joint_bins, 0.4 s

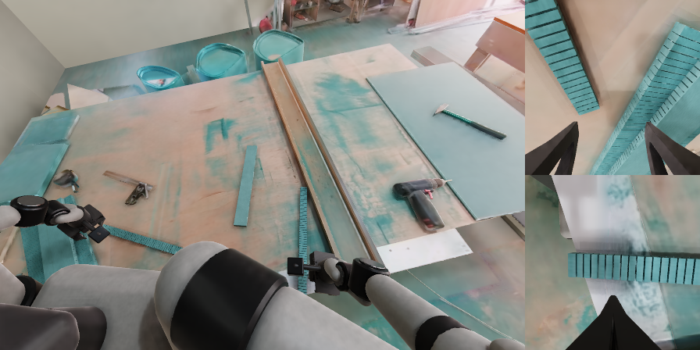R joints -60 105 -106 -120 -5 -6 -36, 105 -307 52, -10 31 -94, 99 0 -11, 0. L joints -73 92 -104 -103 -33 -6 -51, 197 476 73, -13 30 -94, -89 39 24, 53. Camera 41 -221 733, 53 12 -84, 8 -99 -9

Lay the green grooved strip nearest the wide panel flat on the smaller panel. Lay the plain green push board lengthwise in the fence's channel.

119 131 130 115 114 132 120 0 125 133 119 107 130 154 130 155
